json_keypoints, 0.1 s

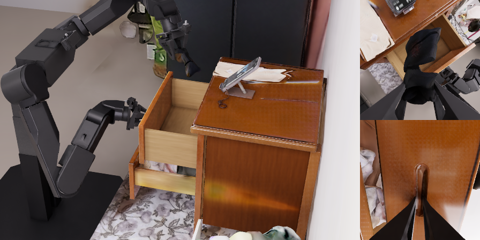R 512 -18 354, 97 19 -14, 13 3 99, 14. L 584 80 573, 33 -25 -91, -59 -81 1, 43. Base. Camera 1038 -1729 1509, -20 81 -55, 97 24 0
{"right": {"points": [395.0, -41.7, 370.5, 509.3, -18.9, 337.3, 513.8, -17.8, 370.5]}, "left": {"points": [544.6, 109.3, 682.8, 565.2, 54.1, 573.5, 602.6, 105.2, 573.2]}, "base": [0.0, 0.0, 0.000]}

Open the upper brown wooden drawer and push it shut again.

{"right": {"points": [383.1, -42.2, 372.3, 496.2, -17.5, 333.1, 502.4, -16.2, 378.6]}, "left": {"points": [544.2, 109.0, 683.9, 577.6, 71.0, 574.6, 589.5, 87.1, 574.5]}, "base": [0.0, 0.0, -0.001]}
